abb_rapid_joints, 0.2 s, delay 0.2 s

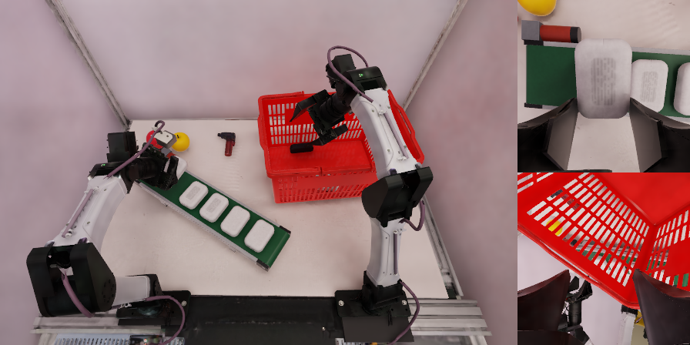R joints 14 120 137 -83 -15 71, 416 -123 268, 32 35 -88, -73 -51 -46, 78. L joints 4 76 59 -30 21 27, 346 286 164, 65 -32 -69, -49 -87 -5, 60. Camera -140 -8 872, 56 2 -83, 0 -100 -2
T_ROB_R: MoveAbsJ [13.9,119.7,136.9,-83.2,-15.0,70.9], vmax, fine, tool0;
T_ROB_R: g_MoveTo 78.0;
T_ROB_L: MoveAbsJ [4.4,76.4,58.6,-29.9,20.6,26.7], vmax, fine, tool0;
T_ROB_L: g_MoveTo 59.7;

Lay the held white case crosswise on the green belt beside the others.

T_ROB_R: MoveAbsJ [12.8,125.1,136.5,-87.0,-4.2,84.1], vmax, fine, tool0;
T_ROB_L: MoveAbsJ [8.0,80.0,52.1,-21.7,24.6,34.0], vmax, fine, tool0;
T_ROB_L: g_MoveTo 19.0;
